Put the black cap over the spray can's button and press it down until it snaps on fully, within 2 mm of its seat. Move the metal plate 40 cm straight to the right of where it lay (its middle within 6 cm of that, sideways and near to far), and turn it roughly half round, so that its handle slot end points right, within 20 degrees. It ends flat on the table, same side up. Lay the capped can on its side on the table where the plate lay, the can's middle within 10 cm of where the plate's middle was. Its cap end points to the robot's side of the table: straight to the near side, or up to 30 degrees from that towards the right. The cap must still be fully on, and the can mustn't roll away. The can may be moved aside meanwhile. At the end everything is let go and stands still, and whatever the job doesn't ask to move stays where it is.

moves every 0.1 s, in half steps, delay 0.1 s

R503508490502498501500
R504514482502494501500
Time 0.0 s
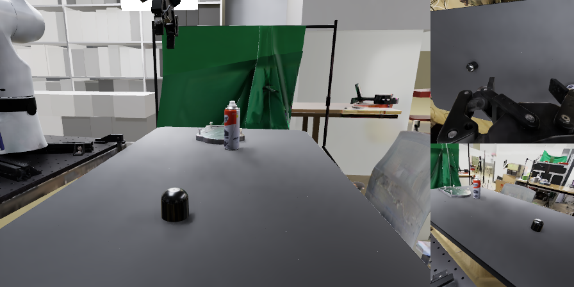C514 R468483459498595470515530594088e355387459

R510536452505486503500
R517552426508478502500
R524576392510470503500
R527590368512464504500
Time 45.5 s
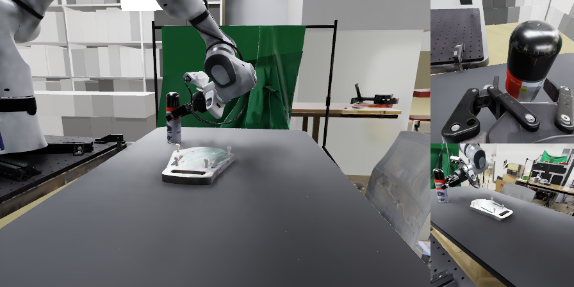C514 R460543525418547532536500593070e438431458

R501502503499498502460
R501502503499500502460
R502502501499500502460
R502502501499500502460
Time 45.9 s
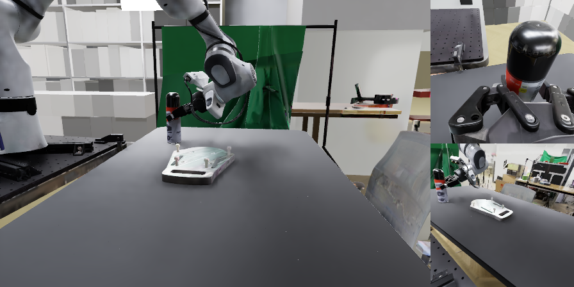C514 R459543525418547532536500593053e438431458

R502502501499500502460
hold
hold
hold
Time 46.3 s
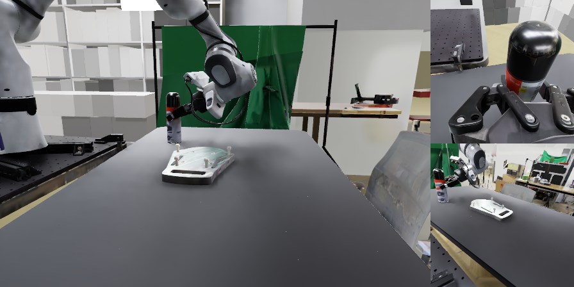C514 R460543525418547532536500593053e438432458

hold
R500490500
R500476500
R502440501
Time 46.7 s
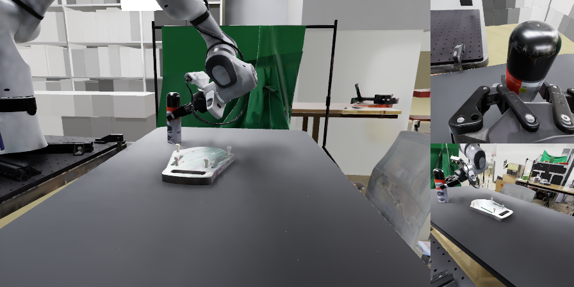C514 R460543525417547532536500593053e438432458

R502402501
R519376507498498490490
R536362513498496481490
R542388514495492460490
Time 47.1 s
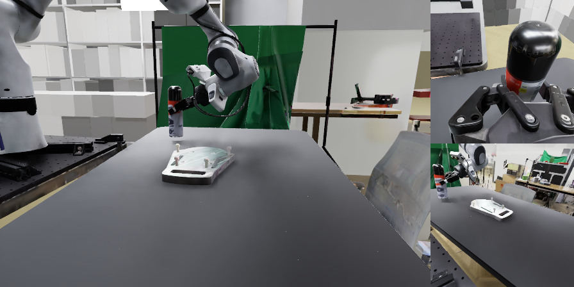C514 R463533528419549531535499594053e435427459

R540420513492488445490
R541458511487486431490
R538484510483484425490
R540500509483482420490
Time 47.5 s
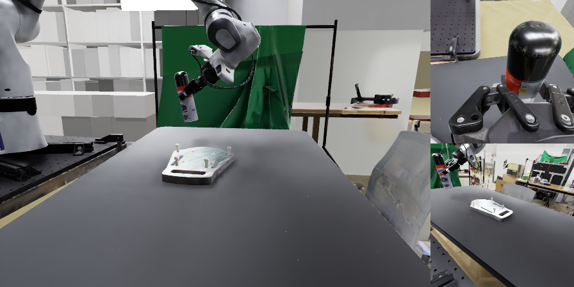C514 R473525534434571526530493595053e428418462

R545508504483480420490
R550512502483480420490
R555514501485480421490
R559514498485482421490
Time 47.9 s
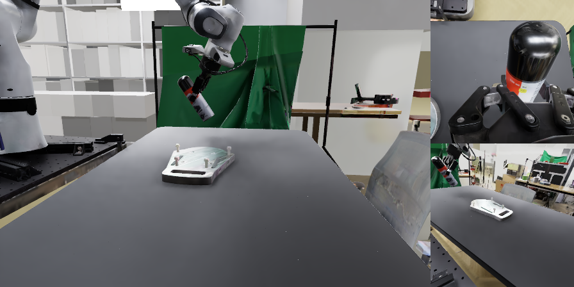C514 R482528540464592516518489598053e421410467

R559514498483482420490
R557516497483482420490
R554514500485482421490
R548514501487482422490
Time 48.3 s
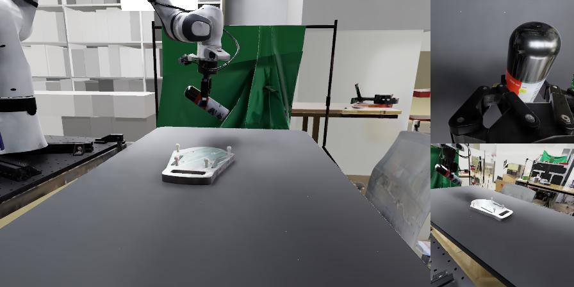C514 R492534543496600509507492599053e416408472

R546514502487482422490
R540518504491484429490
R538522510493484437490
R539546521498488459490
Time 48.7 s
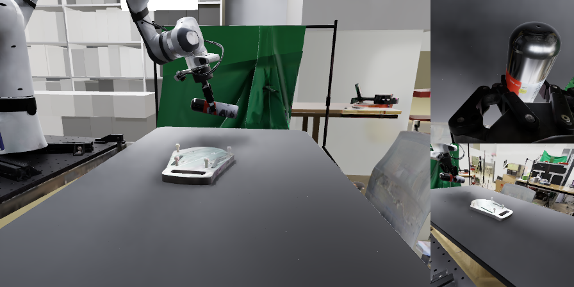C514 R500539546534594502497499600053e412409482

R545568527500492478490
R546578529503494490490
R550580529504494493490
R541562520503494495490
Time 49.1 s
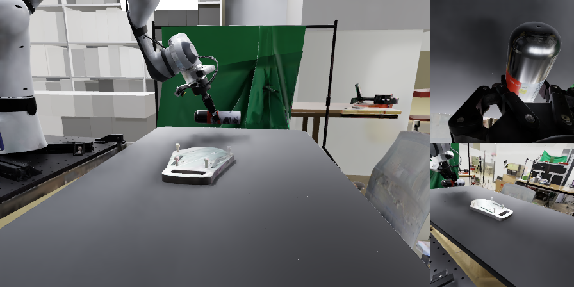C514 R504550549545589501495501600053e413417492

R530542512503494495490
R521524508503496495490
R515512505504496495490
R512508504504496495490
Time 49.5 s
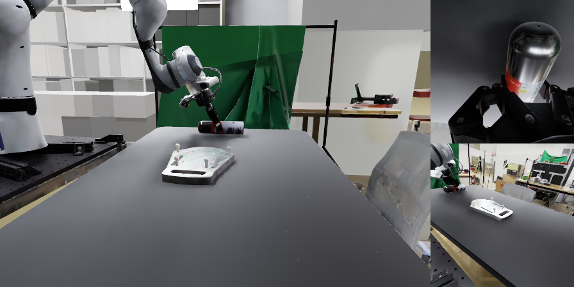C514 R507560551545589501495501600053e417425497

R509506500504496497490
R510500498502496496490
R506496496502496496490
R504494495502496496490
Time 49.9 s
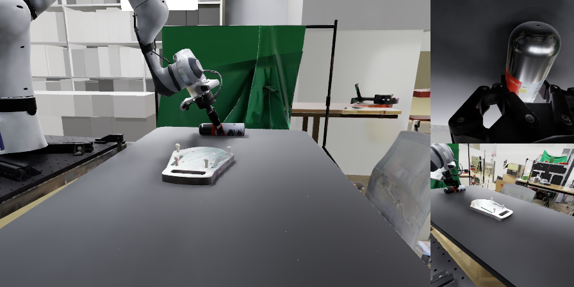C514 R508561552546589501495501600053e417427498

R503494495
R503494495
R503494495
R503496495
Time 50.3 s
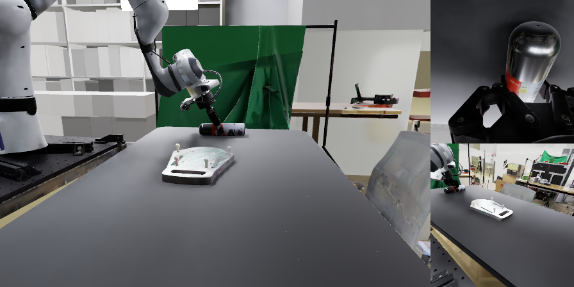C514 R508561552546589502494501600053e417427498

R501496494
R498496495
R495496496
R495496497
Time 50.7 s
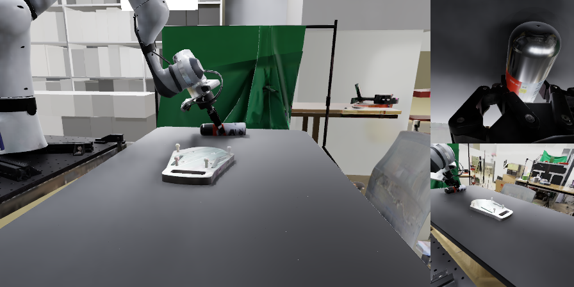C514 R509561551547588503493500600053e417428498

R495496497
R495496497
R495496497499500502519
R495496497499500502519
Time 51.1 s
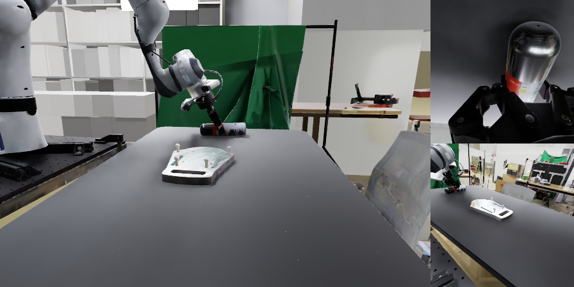C514 R509561551547588503493500600053e417427498

R495496497499500502519
R495496497499500502512
R496498498
hold
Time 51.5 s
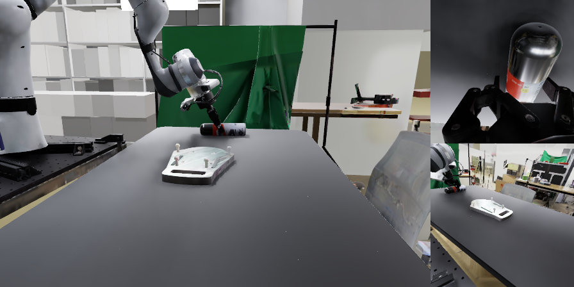C514 R509561551547588503493500600072e417427498

hold
hold
hold
hold
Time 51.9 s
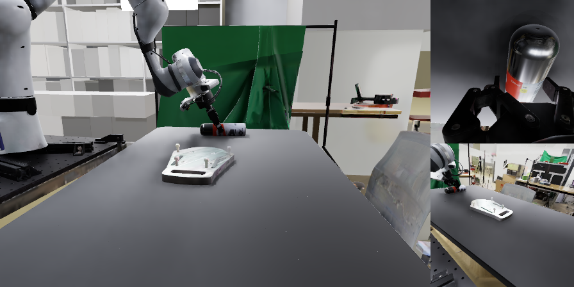C514 R508561551547588503493500600072e417427498

R504500497
hold
R497488501500500500516
R490478502500500500516
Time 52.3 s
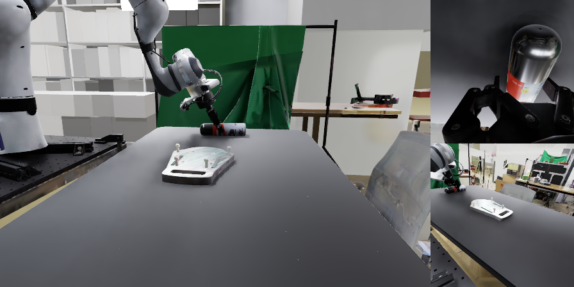C514 R508561551546589503493500600075e417426497

R473448500500500500513
R457422497
R444402492
R435390488
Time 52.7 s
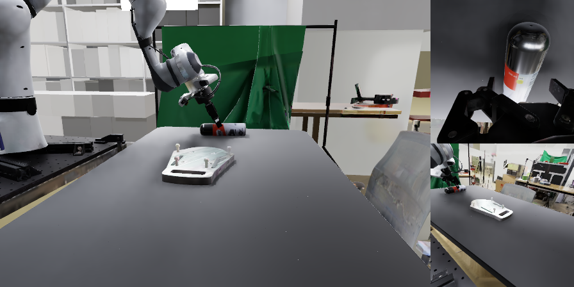C514 R506554552547588504492500600088e415422495

R440408486
R449430486
R463462489
R478486491
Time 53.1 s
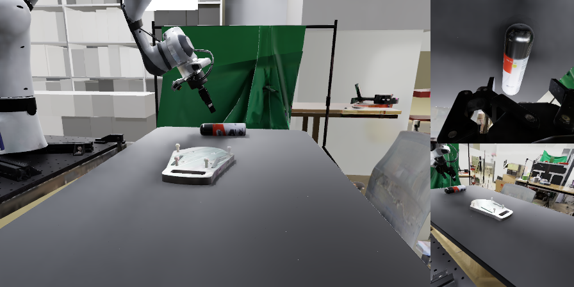C514 R499540551547588504492500600088e408411490

R487500496
R492504498
R496504500
R496502503
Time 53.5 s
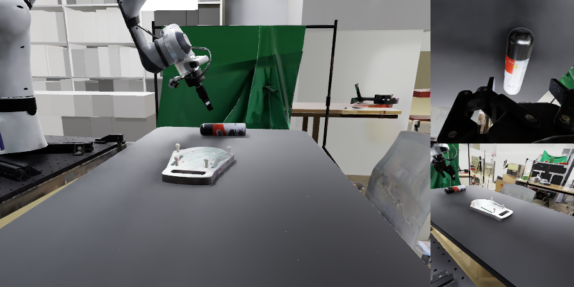C514 R498540550546589503492500600088e407409488

hold
hold
hold
hold
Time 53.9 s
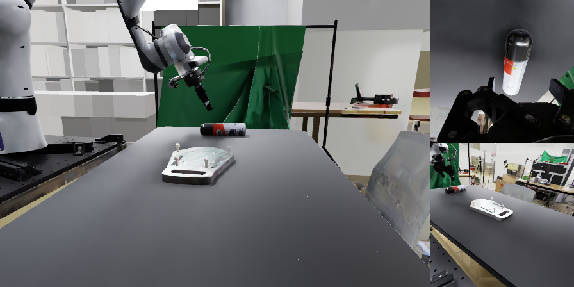C514 R497540551546589503492501600088e406409489

R504500497
hold
hold
hold
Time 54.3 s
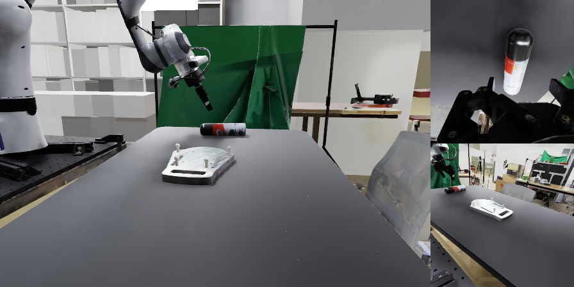C514 R497540550546589503493501600088e406409489

hold
hold
hold
hold
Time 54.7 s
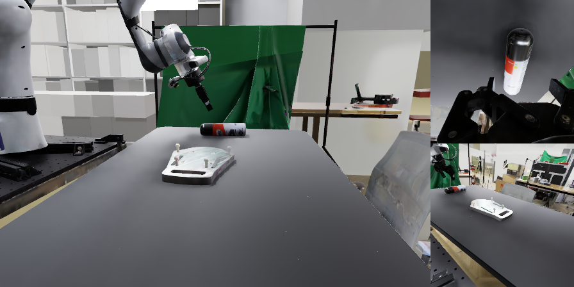C514 R497540550546589503493501600088e406409489

hold
hold
hold
hold
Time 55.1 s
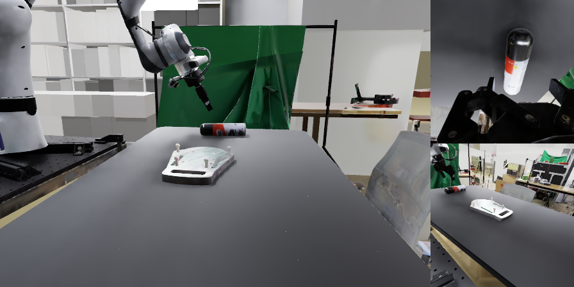C514 R497540550546589503493501600088e406409489

hold
hold
hold
hold
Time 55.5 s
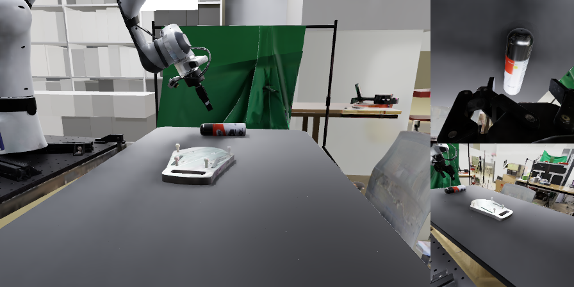C514 R497540550546589503493501600088e406409489

done
